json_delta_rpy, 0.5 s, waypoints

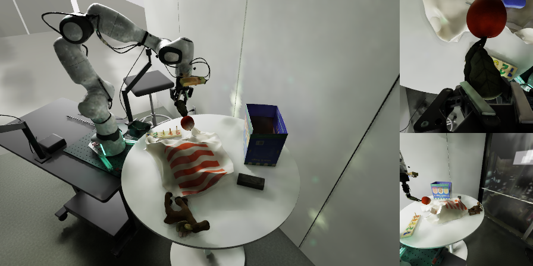R 297 292 207, -9 -16 -98, -43 -88 18, 55. Camera 941 -609 857, -39 68 -62, 87 50 0

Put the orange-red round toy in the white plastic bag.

{"arm": {"position": {"x": -37.6, "y": -65.3, "z": 19.6}, "rotation": {"roll": -0.3, "pitch": 8.8, "yaw": -0.9}, "grip": 0.18}}
